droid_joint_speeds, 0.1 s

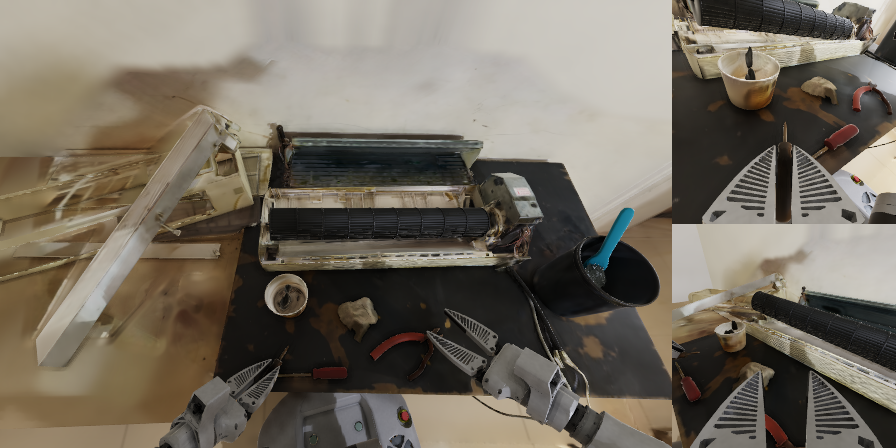R joints -112 -56 20 -120 48 -15 16, 365 -272 155, 78 46 -43, 51 -86 0, 58. L joints 69 50 16 -108 -40 43 -30, 373 126 48, 42 -63 -65, -70 -68 20, 19. Base. Camera 325 6 798, 47 -14 -87, -23 -97 4

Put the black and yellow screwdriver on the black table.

[0.00, 0.00, 0.00, 0.00, 0.00, 0.00, 0.00, 0.50, -1.30, -0.35, 1.06, 1.04, 0.62, -0.33, -0.98, 1.00, 0.000, 0.000, 0.00]
